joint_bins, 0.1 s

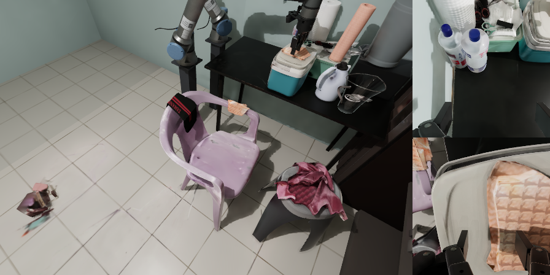R joints -69 -116 -71 -84 90 -151, 678 -86 245, 0 0 -100, 15 99 0, 53. L joints -46 -54 -110 -84 69 40, 382 260 433, 50 -1 -87, -3 -100 0, 88. Camera 899 -1224 802, -36 51 -78, 81 58 1

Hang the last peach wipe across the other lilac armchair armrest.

128 128 127 129 128 128 157 128 128 128 128 128 128 255
